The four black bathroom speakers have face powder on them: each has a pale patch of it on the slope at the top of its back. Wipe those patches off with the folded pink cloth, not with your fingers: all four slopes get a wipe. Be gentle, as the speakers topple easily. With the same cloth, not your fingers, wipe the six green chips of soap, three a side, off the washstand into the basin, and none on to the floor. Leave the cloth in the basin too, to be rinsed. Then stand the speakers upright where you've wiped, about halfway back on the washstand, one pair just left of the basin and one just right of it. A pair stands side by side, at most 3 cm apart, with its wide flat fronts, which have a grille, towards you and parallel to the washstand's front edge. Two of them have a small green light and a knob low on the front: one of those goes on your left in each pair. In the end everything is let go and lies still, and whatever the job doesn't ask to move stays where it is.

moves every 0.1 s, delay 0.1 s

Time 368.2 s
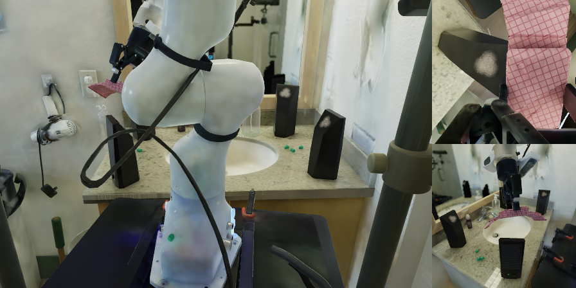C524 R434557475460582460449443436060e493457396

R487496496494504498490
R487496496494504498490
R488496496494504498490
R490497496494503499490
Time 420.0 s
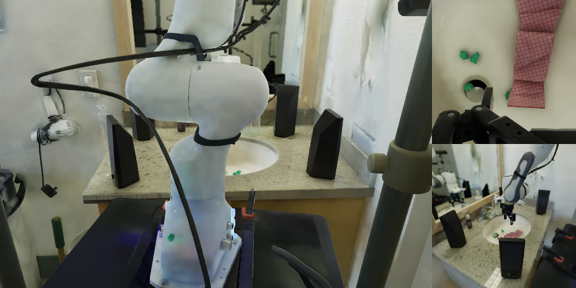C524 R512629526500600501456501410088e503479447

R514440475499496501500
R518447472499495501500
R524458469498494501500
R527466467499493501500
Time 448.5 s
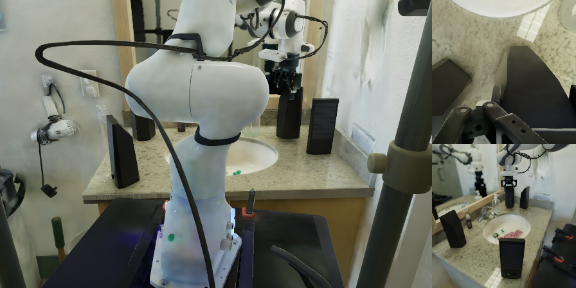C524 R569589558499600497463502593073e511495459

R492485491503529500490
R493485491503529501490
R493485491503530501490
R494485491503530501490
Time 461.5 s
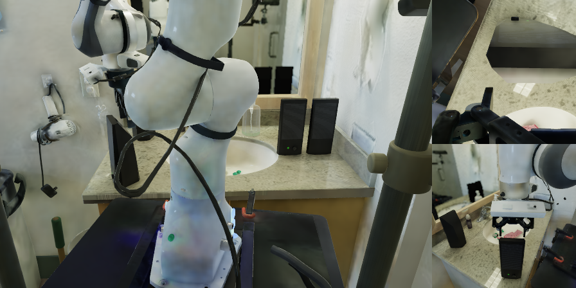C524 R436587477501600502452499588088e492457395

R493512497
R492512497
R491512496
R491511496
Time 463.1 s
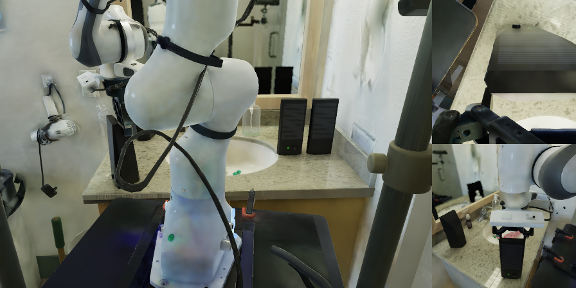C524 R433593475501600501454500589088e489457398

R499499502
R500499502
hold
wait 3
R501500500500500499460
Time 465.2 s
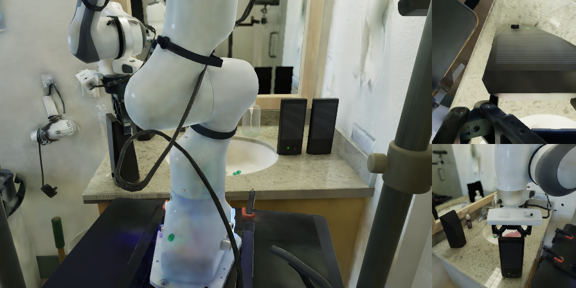C524 R432590477502600500451501587076e488457399

R485484544501473502490
R484491547501471501490
R484494548500471501490
R482495548500471501490
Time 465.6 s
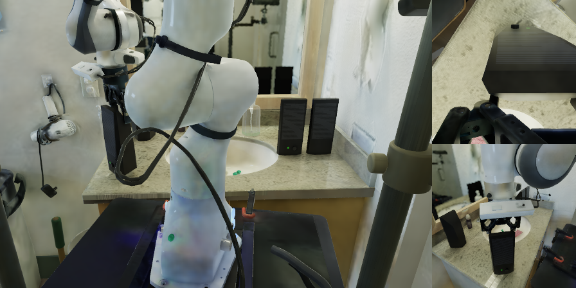C524 R428587487501600501432500573076e486458404

R482494547500471501490
R481493547500471501490
R481492547500470501490
R480491547500470501490
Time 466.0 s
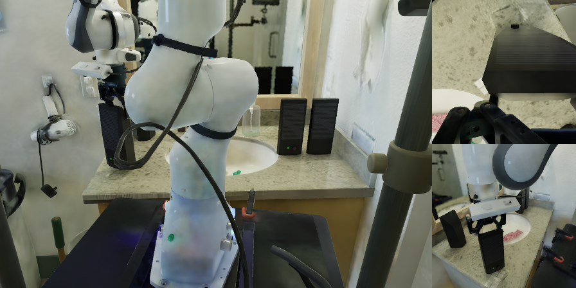C524 R423588499502600501415501552076e480461413

R481491547500471502490
R481492547500471502490
R481493544500472502490
R484493534499479502490
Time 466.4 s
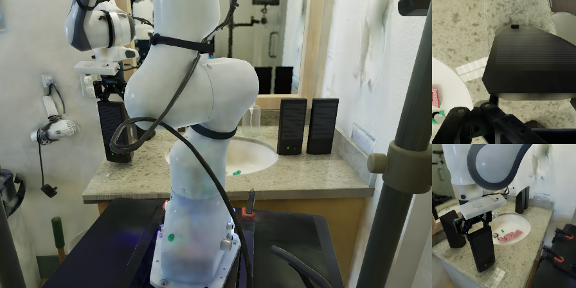C524 R419588510502600502404501527076e474465421

R485495529499482503490
R486495525499484503490
R486494522500485503490
R487493520500486503490
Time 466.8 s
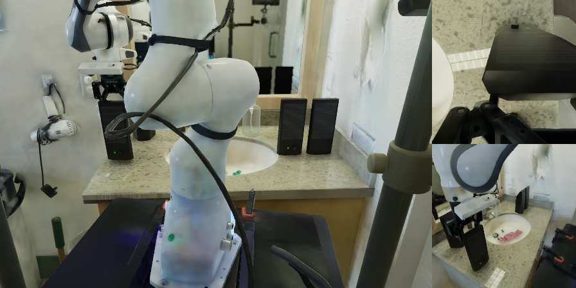C524 R416590518502600502401502510076e471469428

R489492517500488503490
R492490513500491503490
R493490511500493503490
R494491509500494503490
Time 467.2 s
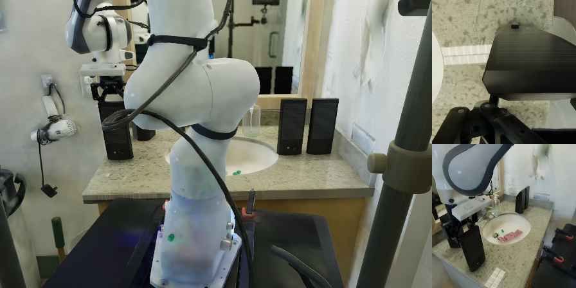C524 R414592522502600502400502502076e469471431

R494493509500493503490
R494494509500493503490
R494495508500494503490
R495495507500496503490
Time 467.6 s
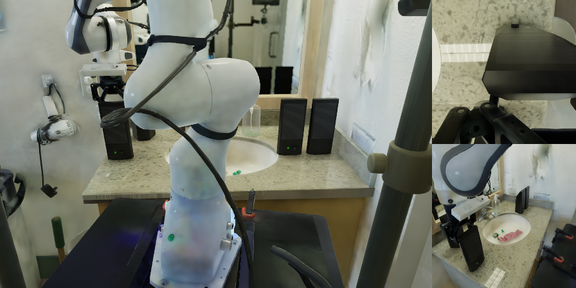C524 R413592523502600502400502498076e469472432

R495495505500497503490
R495495505500497503490
R495495505500497503490
R495495505500497503490
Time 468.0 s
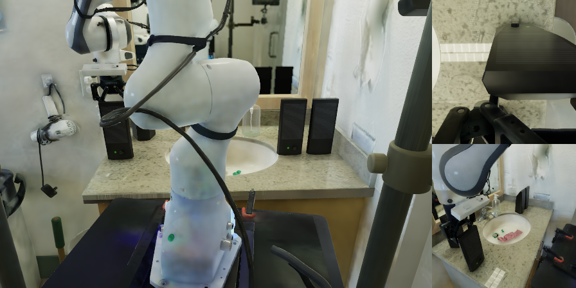C524 R413592524502600502400502497076e468472433

R495495504500498503490
R496495503
R498495502
R499495501
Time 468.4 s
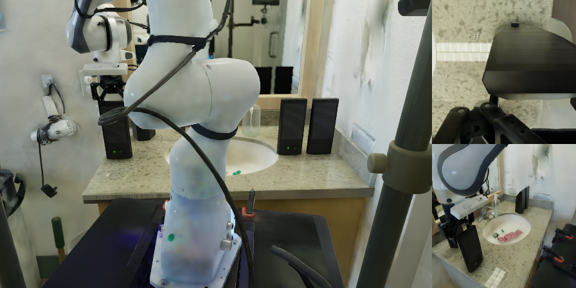C524 R412592525500600501400500495076e468473433

R500495500
R501496500
R501497499
R501497499
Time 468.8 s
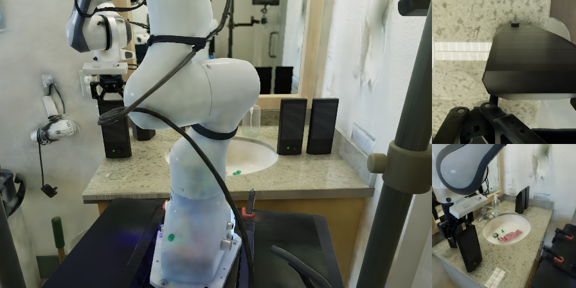C524 R412592525499600501400499494076e468473433

R501498498
R501502498
R501506498
R501506498
R501506498
R501506498500500500514
R501506498500500500512
R501505499500500500512
R501505498500500500506
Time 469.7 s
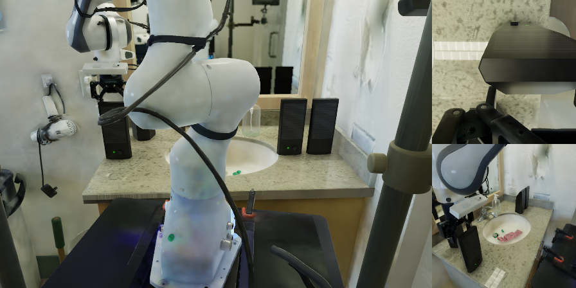C524 R411592525499600502400499494085e468473433

R502506497
R502506497
R502505497
R501504498
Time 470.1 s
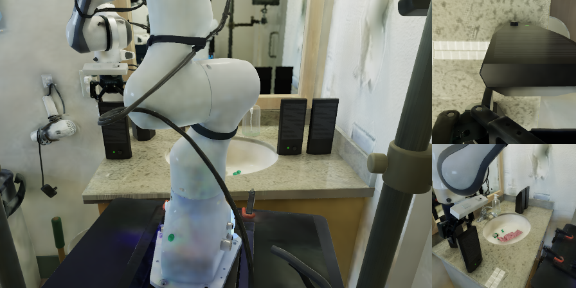C524 R412592525499600502400499494088e468473433

R501502500
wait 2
R499486505
R499472509
R500454511
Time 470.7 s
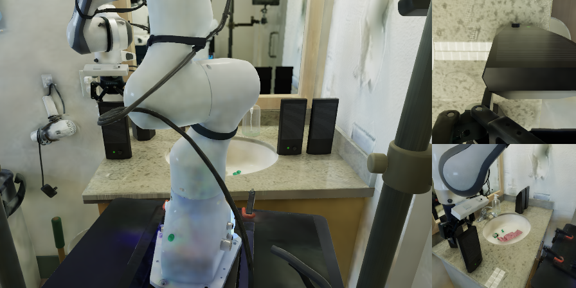C524 R412592525499600502400499495088e469472433

R502441511
R508450516498498499500
R513464522497496498500
R518483529496495498500
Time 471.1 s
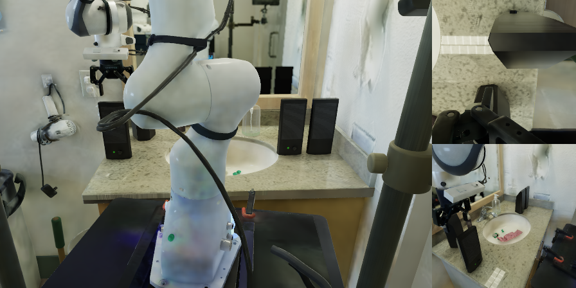C524 R412579530498600504400498494088e471470431

R520496535496495498500
R519502540496495498500
R518505542496495498500
R511504532496497498500
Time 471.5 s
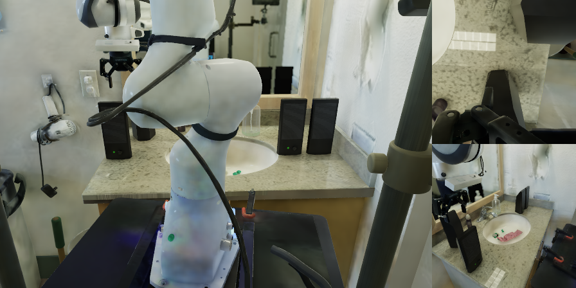C524 R419576539498600503401499489088e472472435

R509503530496497498500
R508502527497497498500
R508501527497496498500
R507500521497497498500
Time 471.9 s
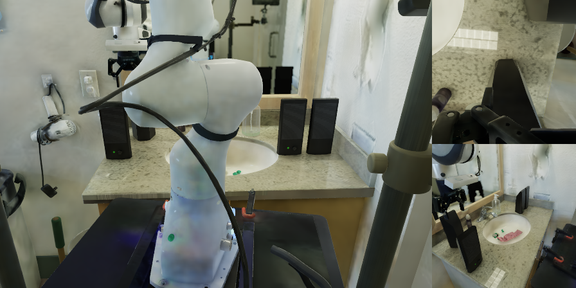C524 R423577547498600501401499486088e472476440

R506500519497498498500
R505500516497498498500
R505500515497498498500
R505500514497498498500
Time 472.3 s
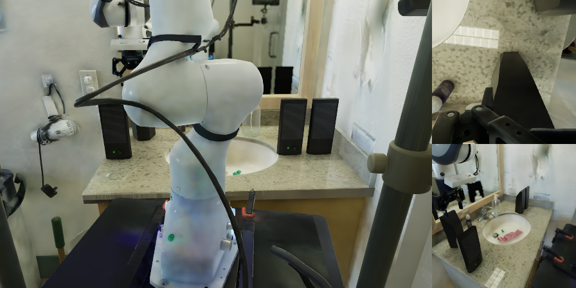C524 R425577551499600501401499484088e472479444

R505500514497499498500
R505500513498499498500
R505500513498499498500
R504500511498499498500
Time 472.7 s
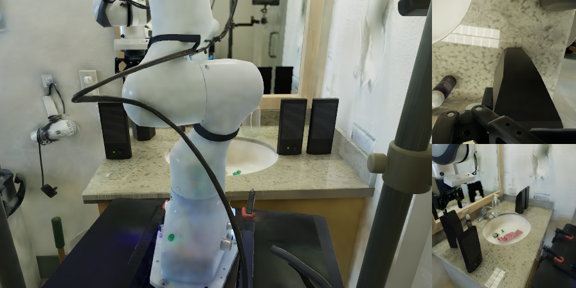C524 R426577554499600501401499483088e472481446

R503499508497499498500
R502499506497499498500
R501499504497499498500
R501499503
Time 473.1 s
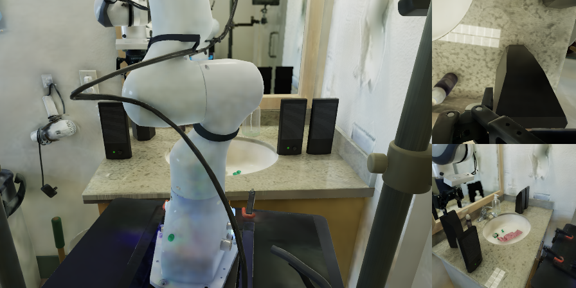C524 R427577556499600500402499482088e472482447

R501499503
R501499504
R500499504
R499499502
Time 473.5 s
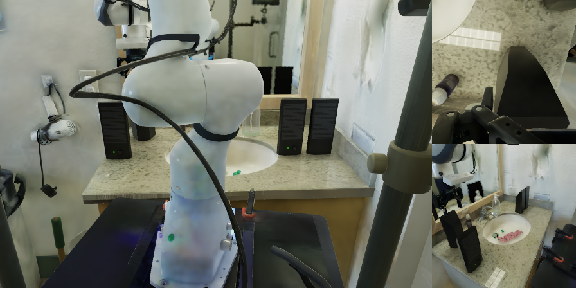C524 R428577556500600498402500482088e471484448

hold
hold
hold
hold
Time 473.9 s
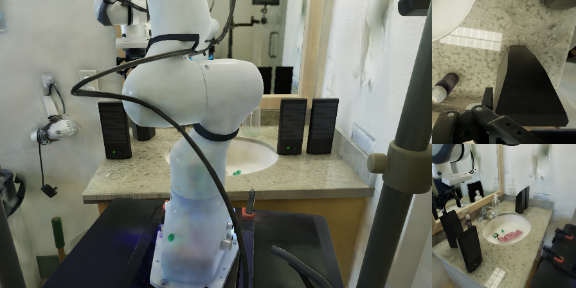C524 R427577557501600498402500481088e470485449

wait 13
R500503499
R500506499
R500509499
R499509500
R499510502
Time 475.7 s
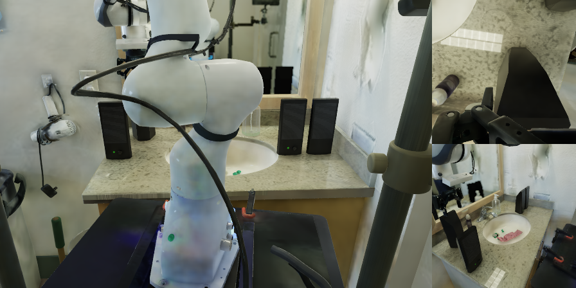C524 R428578556501600497402500482088e470485449

R498511503
R497512505
R497512506
R496513507503501501500
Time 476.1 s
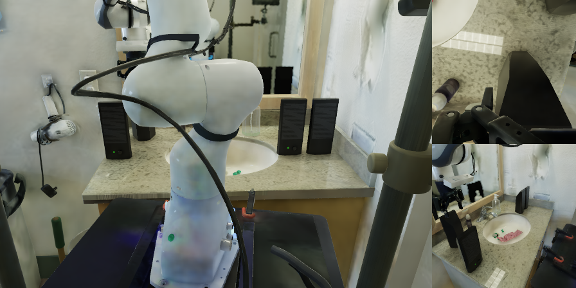C524 R428580555501600496402501482088e470485449

R496515508503501501500
R496516508503501501500
R496515507
R496515508
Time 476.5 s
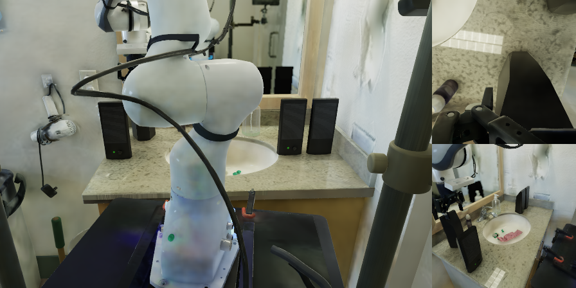C524 R428582555501600497402501482088e470485449

R495515508
R495515509
R495514509
R495514510
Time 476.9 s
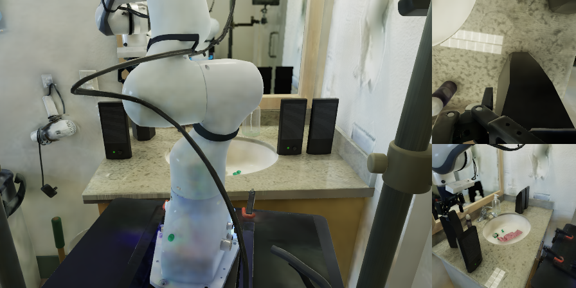C524 R428585555501600497402501482088e470486450

R495514511
R495515511
R495514512
R495514512
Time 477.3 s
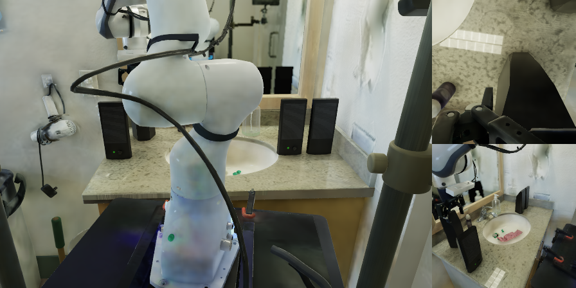C524 R428588555501600497402501482088e470487451

R495514513
R495514514
R495514514
R495511514
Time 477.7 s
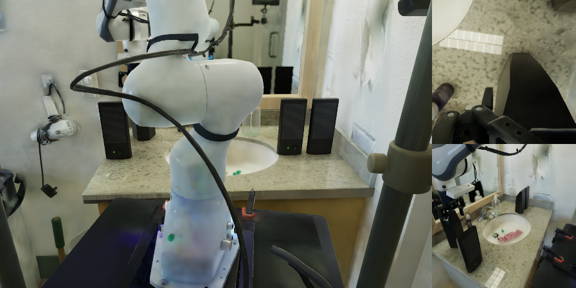C524 R428590556501600497402501482088e469488451

R495508514
R495506514
R495505514
R495504514
